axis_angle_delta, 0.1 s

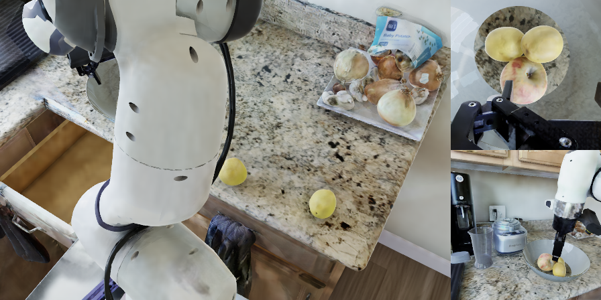R 390 402 140, 16 -8 -98, -71 69 -18, 88. Camera -168 -206 846, 54 31 -78, 49 -87 0

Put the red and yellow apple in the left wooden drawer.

position: 3.6 0.4 0.4; rotation: 0.50 0.85 -0.13 6.3
